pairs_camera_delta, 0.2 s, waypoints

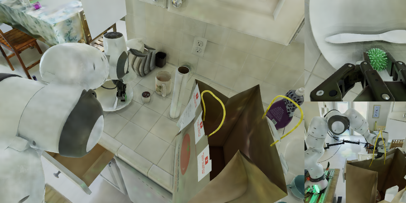R -143 -22 967, 0 65 76, 5 -76 64, 29. Camera 756, 1 -64 -76

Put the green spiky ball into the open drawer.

position x=+1 y=-2 z=+1 rotation rx=+0.0 ry=-0.3 rz=+0.2 grip=-29
